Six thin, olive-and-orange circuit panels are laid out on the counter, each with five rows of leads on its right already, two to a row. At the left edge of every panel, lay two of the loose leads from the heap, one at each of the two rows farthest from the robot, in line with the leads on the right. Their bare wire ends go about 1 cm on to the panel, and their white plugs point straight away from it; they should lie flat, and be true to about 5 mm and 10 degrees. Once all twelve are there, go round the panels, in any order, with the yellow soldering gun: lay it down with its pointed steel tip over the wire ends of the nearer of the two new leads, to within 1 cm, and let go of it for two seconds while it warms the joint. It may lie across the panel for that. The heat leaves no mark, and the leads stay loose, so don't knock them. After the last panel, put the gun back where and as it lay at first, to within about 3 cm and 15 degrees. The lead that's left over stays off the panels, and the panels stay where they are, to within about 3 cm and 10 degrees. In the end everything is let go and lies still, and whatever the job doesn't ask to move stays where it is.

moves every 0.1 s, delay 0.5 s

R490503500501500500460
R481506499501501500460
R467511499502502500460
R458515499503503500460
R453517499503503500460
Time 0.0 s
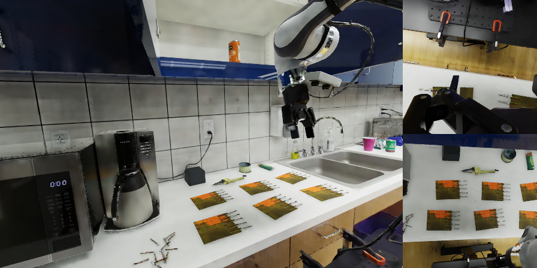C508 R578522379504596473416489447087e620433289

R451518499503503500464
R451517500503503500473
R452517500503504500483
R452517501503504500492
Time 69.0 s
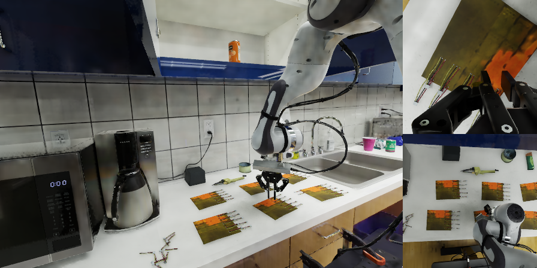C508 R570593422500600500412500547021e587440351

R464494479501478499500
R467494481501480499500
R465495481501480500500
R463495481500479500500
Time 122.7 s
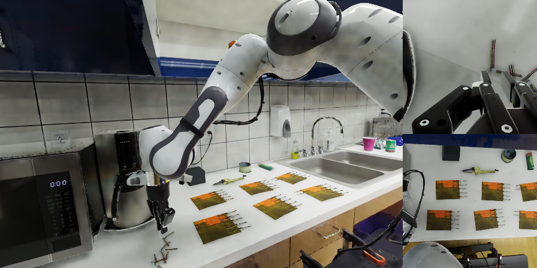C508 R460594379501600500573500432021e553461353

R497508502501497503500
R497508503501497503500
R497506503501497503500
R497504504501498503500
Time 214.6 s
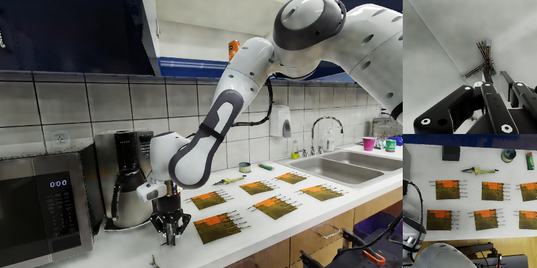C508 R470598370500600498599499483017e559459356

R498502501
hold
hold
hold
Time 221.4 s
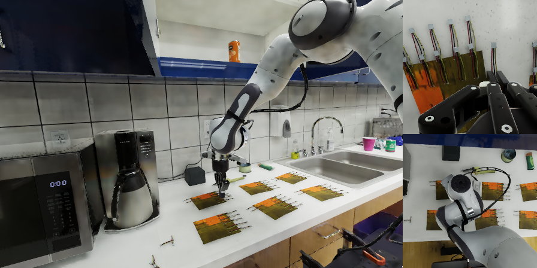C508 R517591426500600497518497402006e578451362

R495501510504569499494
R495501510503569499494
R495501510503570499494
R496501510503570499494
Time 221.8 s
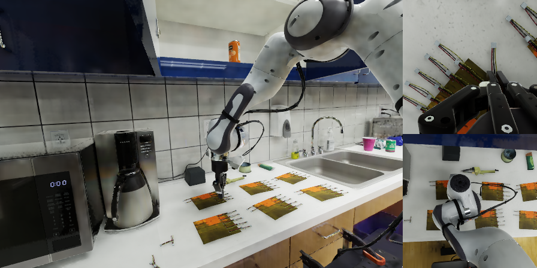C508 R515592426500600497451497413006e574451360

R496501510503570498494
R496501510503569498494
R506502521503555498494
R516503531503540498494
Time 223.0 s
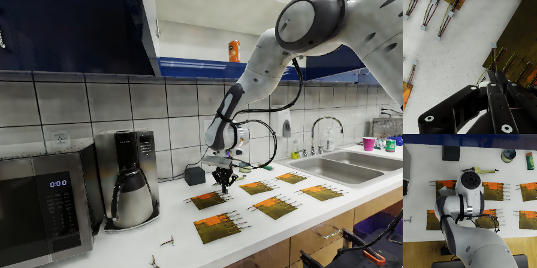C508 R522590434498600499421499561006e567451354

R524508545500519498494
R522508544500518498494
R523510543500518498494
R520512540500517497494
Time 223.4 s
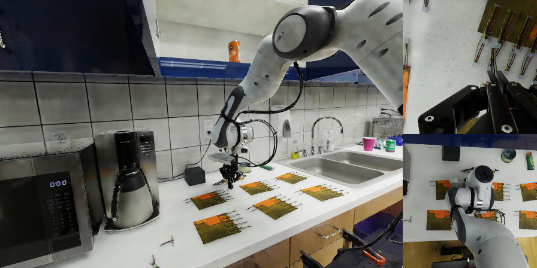C508 R530590445498600500434499575006e568454358

R518513537500515497494
R512512531501512497494
R509515527501510497494
R506516522500509497494
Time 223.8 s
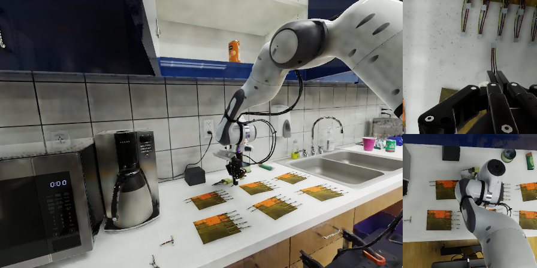C508 R538590455498600500448499585006e569457363

R505516520500508497494
R504516518500507498494
R504514517501506498494
R502514515501504498494
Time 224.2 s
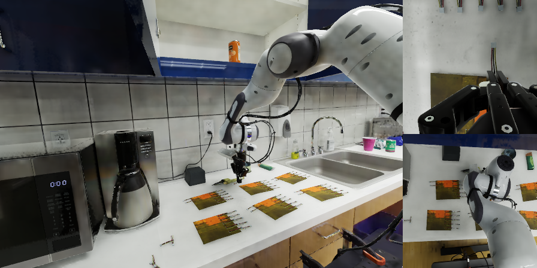C508 R544591463498600500460500592006e569461367

R501514513501503497494
R500515513501502497494
R499514512501502497494
R499512512501502498494
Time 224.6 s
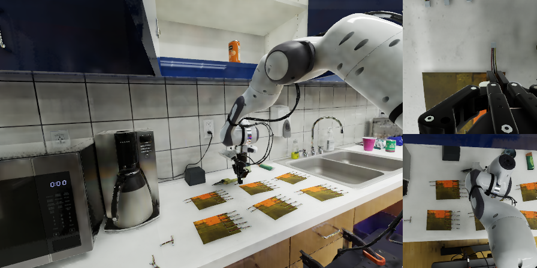C508 R546594465498600499466500594006e569464369

R499509512501502498494
R499507512501502498494
R499506512502502498494
R499506511501502498494
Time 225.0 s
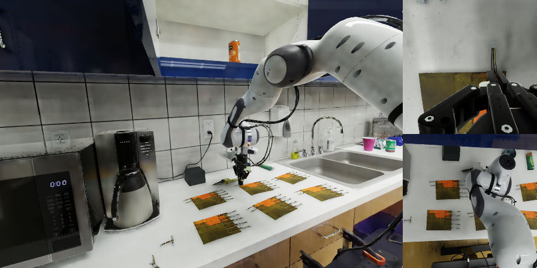C508 R547596466498600499468500595006e569465370

R500506509
R501505507
R502503504
R502501502
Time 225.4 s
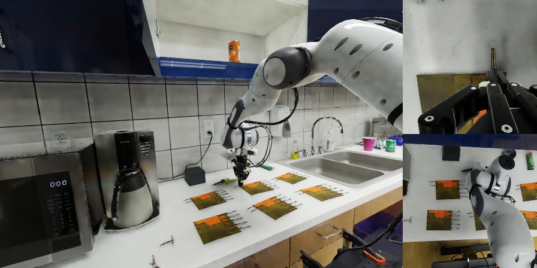C508 R546598466499600499469501595006e568467371

R501498499
R501498499
R501499498
R501499498
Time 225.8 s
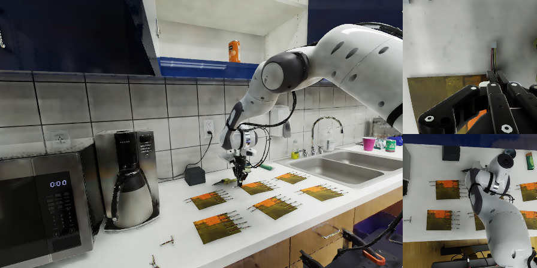C508 R546599469499600500470500595006e568469372

R501499498
R500499498
R500499498
R500499498
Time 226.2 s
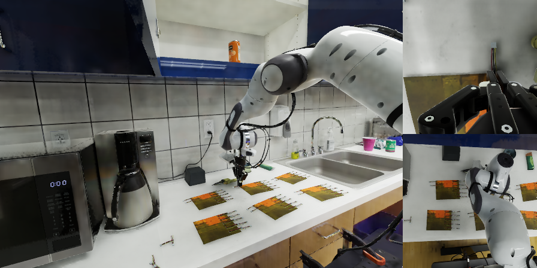C508 R546600470500600500470500595006e567469373

R500499498
R500499498
R501498497
R501498497
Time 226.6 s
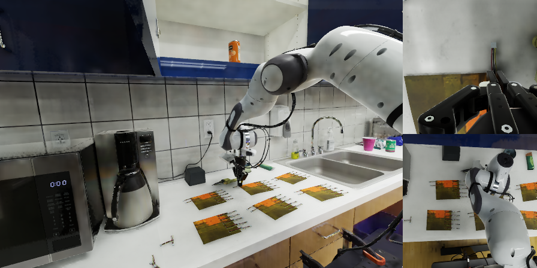C508 R546600469500600500470500595006e567469373

R501499497
R501499497
R501499497
R501499497500500500514
R501498498500500500514
R500498498501500500514
R500498498501500500505
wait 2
R500500502
R500500503
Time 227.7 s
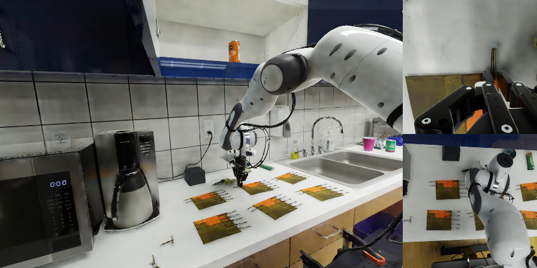C508 R546600469501600500470501595018e567469372

R500501503
R500501503
R500501502
R498492500500498500500
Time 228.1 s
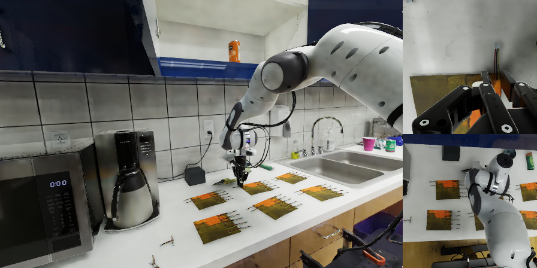C508 R546599468501600499470501595020e567468372

R497484498500496500500
R487480487500490500500
R479478475499485501500
R477482472498484501500
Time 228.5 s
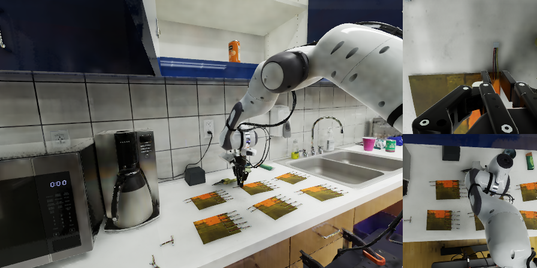C508 R547599468501600500470500595020e567468372

R474488466498483501500
R472494464498481501500
R474497465499482501500
R472499465499481501500
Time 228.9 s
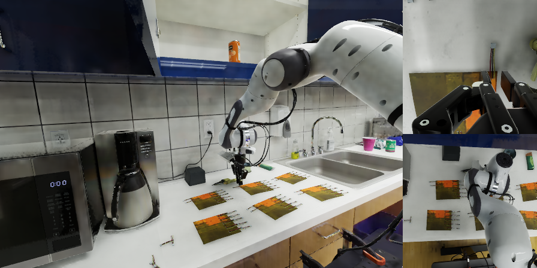C508 R545596468501600501466499594020e567466370

R471499464500480501500
R473498467500481501500
R472498467499481501500
R472497466499480501500
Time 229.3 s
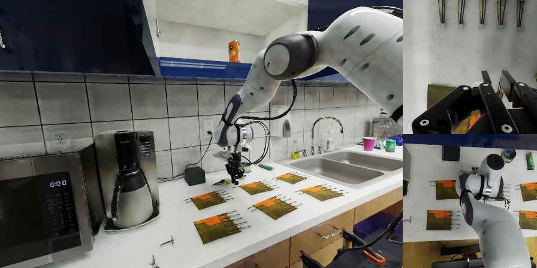C508 R537592459501600501451500587020e566461365

R474497469499481502500
R473497468500481502500
R472497467500480501500
R474498469500481501500
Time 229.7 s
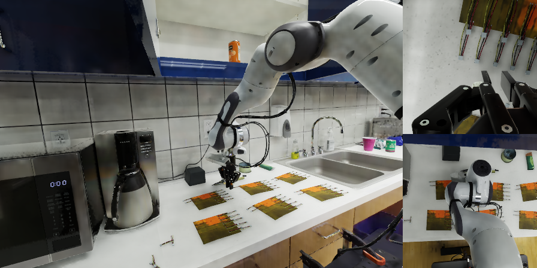C508 R529593450502600501438500579020e564458361

R473498468499481501500
R472498468499480501500
R474498471499481501500
R473498470500481501500
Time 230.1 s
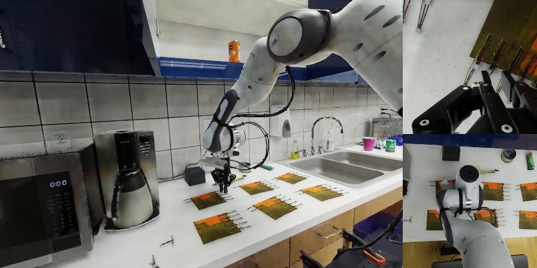C508 R519592439501600501424501565020e563455356

R472498469500480501500
R474498471500482501500
R483498481499467501500
R492498492499451501500
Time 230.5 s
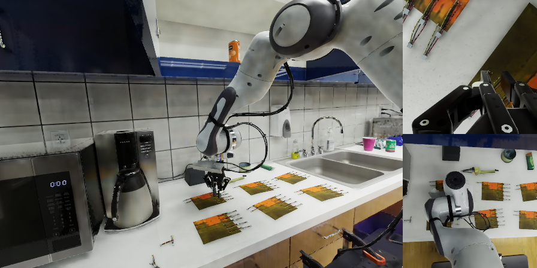C508 R510592428501600500413501550020e562454353

R499498500499440501500
R503498505499435501500
R503498505499433501500
R502498504499432501500
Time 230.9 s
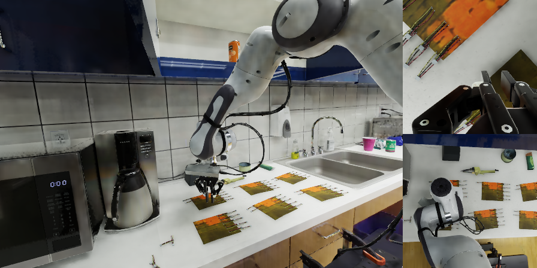C508 R501592418501600501405501532020e560453350

R500499502499431501500
R500499502499431501500
R490499491499445501500
R480499481499460501500
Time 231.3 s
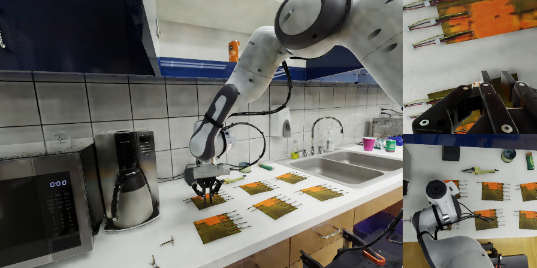C508 R500592416501600501403501474020e562452351

R474499476499473501500
R469499471499477501500
R469499470499479501500
R472500473499481501500
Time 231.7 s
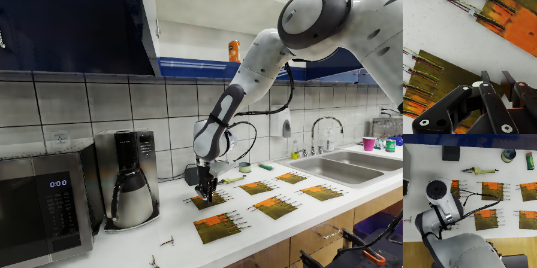C508 R500592416501600501442501418020e566452354

R472500473499481500500
R471501473499481500500
R473501476499482500500
R471502475499482500500
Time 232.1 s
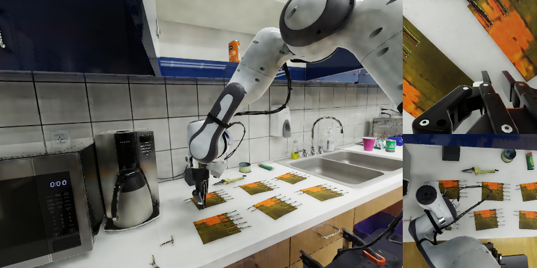C508 R493592408500600501470501405020e565452354

R469502474499481500500
R469503477499482499500
R466504476499481499500
R465505476499481499500
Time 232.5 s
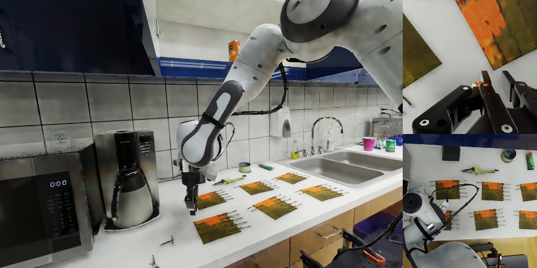C508 R484591397500600501488501401020e563452351

R467505478498482499500
R470505480498484498500
R473505485498486498500
R476505489498488498500
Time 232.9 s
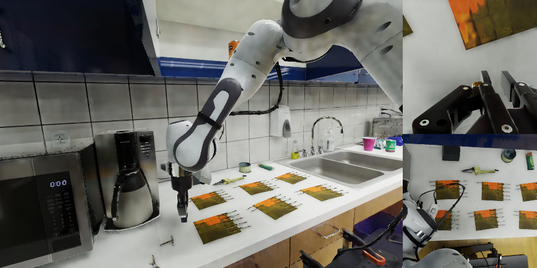C508 R478591388499600501504501400020e561452349

R479505492498489498500
R483505495498491498500
R485505497498493498500
R487504499499494498500
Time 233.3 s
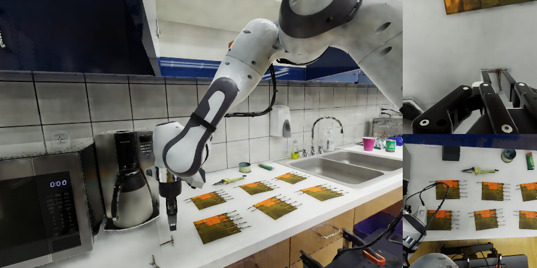C508 R468591378498600501523502403020e557453347

R488504499499494498500
R488504499499495497500
R488504498498495497500
R488504499498495498500
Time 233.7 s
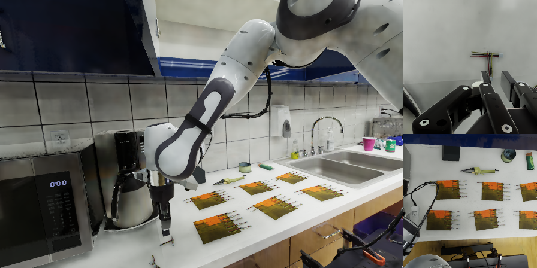C508 R464591373498600501532502405020e555455346

R490504501498496498500
R492504504498497498500
R494504505498498498500
R494504505
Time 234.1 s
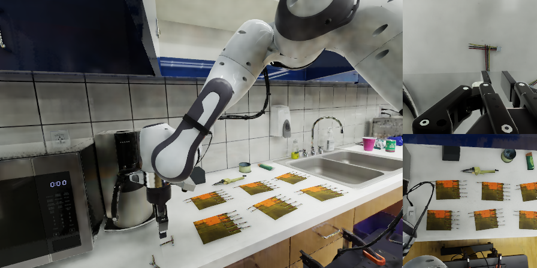C508 R462591371498600502537502407020e554456346

R495504505
R495504505
R494503505
R495502504
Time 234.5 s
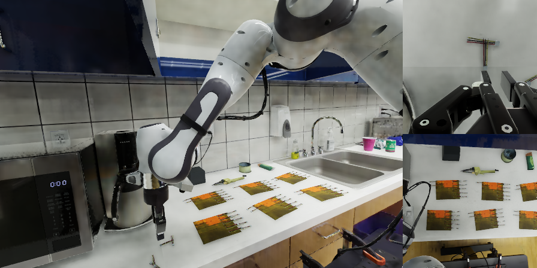C508 R460591369498600501539502408020e554456346

R497501502
hold
hold
R501499499
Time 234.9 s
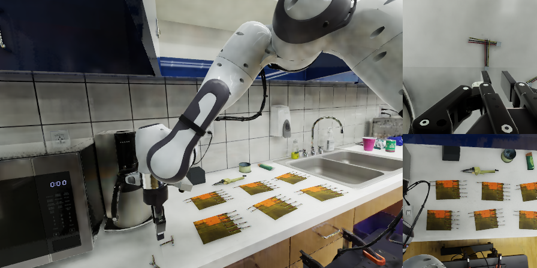C508 R460591370499600501540501408020e553457346

R501498498
R501499498
R502499499
R502499499
